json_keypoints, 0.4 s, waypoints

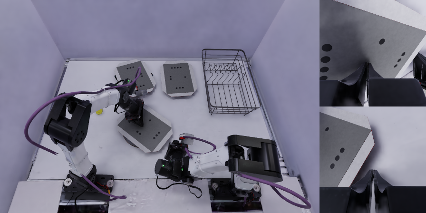R 176 -38 29, 93 5 -37, -7 -95 -32, 0. L 273 106 42, 2 -47 -88, -20 -87 46, 0. Camera -129 14 855, 52 1 -85, 3 -100 1
{"right": {"points": [64.5, -44.4, 74.1, 176.4, -28.6, 32.5, 174.9, -47.5, 26.1]}, "left": {"points": [269.9, 162.8, 148.1, 270.6, 97.3, 47.1, 274.5, 114.7, 37.8]}}

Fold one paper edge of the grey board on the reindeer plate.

{"right": {"points": [64.1, -45.4, 74.0, 176.3, -30.3, 33.0, 174.8, -49.3, 26.8]}, "left": {"points": [267.2, 165.5, 132.0, 263.9, 106.9, 26.8, 267.9, 124.8, 18.7]}}
